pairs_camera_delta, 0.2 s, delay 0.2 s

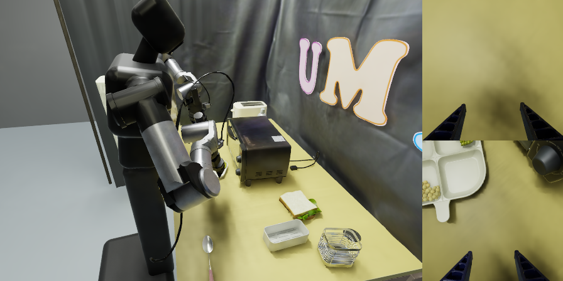R 17 153 985, 21 60 78, 88 23 -42, 46. L -60 -68 1346, 22 68 70, 78 31 -55, 59. Camera 728, -1 -87 -50

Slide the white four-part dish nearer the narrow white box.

R: position x=-16 y=-12 z=+19 rotation rx=+0.1 ry=-2.8 rz=-1.5 grip=+4 | L: position x=+1 y=-1 z=+0 rotation rx=+0.0 ry=+0.0 rz=-0.1 grip=+1
